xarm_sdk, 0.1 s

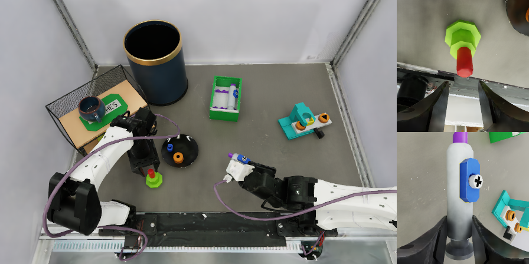R 162 -134 126, 73 32 -61, 68 -39 62, 32. L 168 232 108, 1 1 -100, 34 -94 -1, 41. Camera -157 31 965, 48 3 -87, 1 -100 -3
right.set_servo_cartesian([162.0, -134.2, 125.8, 134.6, -30.2, 87.3])
right.set_gripper_position(310)
left.set_servo_cartesian([167.9, 232.4, 108.3, -179.7, -0.8, 19.8])
left.set_gripper_position(402)

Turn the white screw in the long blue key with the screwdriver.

right.set_servo_cartesian([162.0, -134.3, 125.8, 134.6, -30.1, 87.3])
right.set_gripper_position(0)
left.set_servo_cartesian([167.3, 231.4, 94.8, -179.8, -0.5, 19.9])
left.set_gripper_position(412)
